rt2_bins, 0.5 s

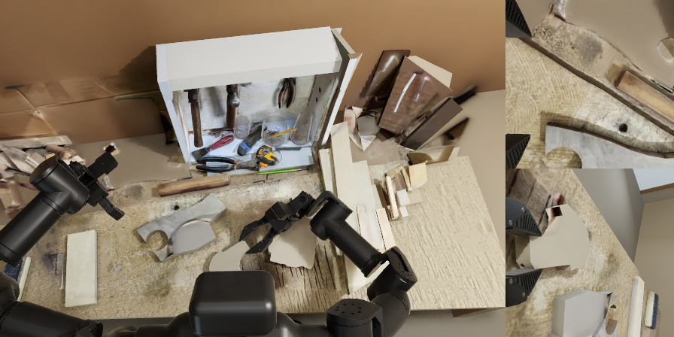R 331 -30 36, -43 74 -51, 86 50 1, 41. L 449 401 122, 9 -11 -99, -75 -66 0, 108. Camera -30 -35 1223, 48 -2 -88, -2 -100 1

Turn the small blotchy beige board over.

0 129 127 120 120 123 128 184 128 128 128 128 128 128 0
